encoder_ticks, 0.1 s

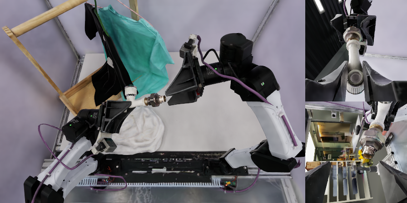R joints 37 80 117 -53 -60 65, 101 -22 537, -15 98 -15, 20 -11 -97, 79. L joints -24 44 31 76 66 48, 107 103 459, -19 -91 37, 25 -41 -88, 23. Camera -164 7 970, 49 4 -87, 1 -100 -4
2471,2955,3374,1439,1369,2786,79,1777,2544,2397,2915,2798,2598,23

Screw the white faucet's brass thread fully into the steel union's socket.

2442,2968,3464,1281,1443,2352,80,1771,2564,2488,2781,2800,2164,10
